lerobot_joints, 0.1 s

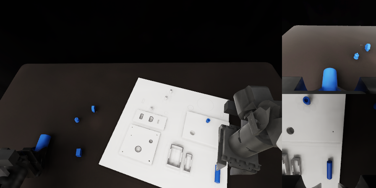R joints -4 98 72 -60 1 13, 279 -261 73, 8 -2 -100, -30 -95 0, 34. L joints 12 96 12 66 11 3, 348 294 21, 96 1 -29, 1 -100 0, 29. Camera 175 -36 559, 59 0 -80, 0 -100 -1
{"right_j1.pos": -3.7, "right_j2.pos": 98.0, "right_j3.pos": 72.1, "right_j4.pos": -59.7, "right_j5.pos": 1.2, "right_j6.pos": 13.5, "right_grip.pos": 46, "left_j1.pos": 12.0, "left_j2.pos": 95.8, "left_j3.pos": 12.0, "left_j4.pos": 66.4, "left_j5.pos": 11.4, "left_j6.pos": 3.3, "left_grip.pos": 40}

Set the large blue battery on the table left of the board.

{"right_j1.pos": -3.7, "right_j2.pos": 98.7, "right_j3.pos": 71.0, "right_j4.pos": -57.9, "right_j5.pos": 1.4, "right_j6.pos": 13.8, "right_grip.pos": 45, "left_j1.pos": 12.0, "left_j2.pos": 95.8, "left_j3.pos": 11.9, "left_j4.pos": 66.5, "left_j5.pos": 11.4, "left_j6.pos": 3.4, "left_grip.pos": 0}
